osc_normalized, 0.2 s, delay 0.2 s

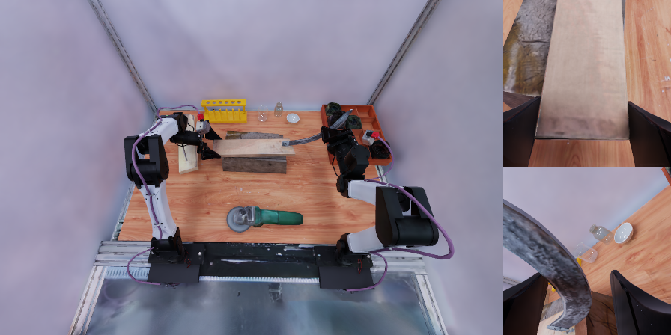R 428 -269 207, 100 4 3, 5 -59 -80, 62. L 420 175 117, 4 -96 -28, -100 -4 -2, 81. Camera -116 13 857, 51 2 -86, 2 -100 -2

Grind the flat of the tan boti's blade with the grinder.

[-0.118, -0.007, -0.015, 0.001, 0.006, -0.007, -0.41, 0.000, -0.002, -0.001, 0.000, 0.000, 0.000, 0.08]
